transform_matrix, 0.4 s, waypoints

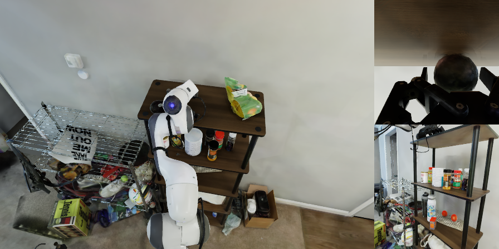R 804 135 726, 84 9 -53, -10 99 1, 88. Camera -20 -75 1469, 63 15 -76, 23 -97 0
matrix: -0.532 -0.102 0.841 0.804 -0.049 0.995 0.089 0.135 -0.845 0.006 -0.534 0.726; gripper: 0.088

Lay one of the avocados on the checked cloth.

matrix: -0.533 -0.100 0.840 0.804 -0.049 0.995 0.087 0.134 -0.845 0.005 -0.535 0.724
